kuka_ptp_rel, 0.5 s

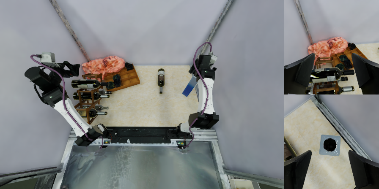R joints -9 86 99 -53 24 19, 379 -426 328, 62 -51 -59, -63 -77 1, 84. L joints 41 67 95 -27 46 -1, 311 409 506, 100 -10 0, -10 -100 1, 86. Camera -140 -20 973, 47 2 -88, 1 -100 -2

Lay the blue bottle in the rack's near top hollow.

R: PTP_REL {A1 0.61, A2 0.19, A3 -7.03, A4 7.51, A5 3.95, A6 4.07}
R: GRIP(84.4)
L: GRIP(87.0)
